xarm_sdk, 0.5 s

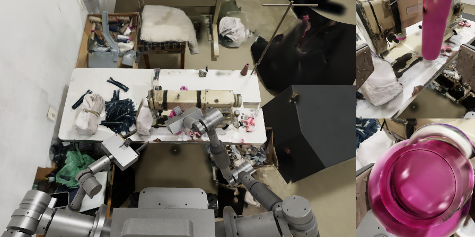R 450 -26 250, 50 29 -82, 50 -86 0, 65. L 348 142 219, 65 -64 -40, -70 -72 1, 78. Camera 49 -46 1207, 37 1 -93, 1 -100 -1
right.set_servo_cartesian([450.2, -25.9, 249.8, -179.7, -35.3, 30.1])
right.set_gripper_position(709)
left.set_servo_cartesian([347.8, 141.6, 218.6, 178.9, -66.6, -43.2])
left.set_gripper_position(848)

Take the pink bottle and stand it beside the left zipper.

right.set_servo_cartesian([426.3, 47.6, 298.7, -180.1, -35.6, 40.7])
right.set_gripper_position(262)
left.set_servo_cartesian([347.8, 141.6, 218.5, 178.8, -66.6, -43.2])
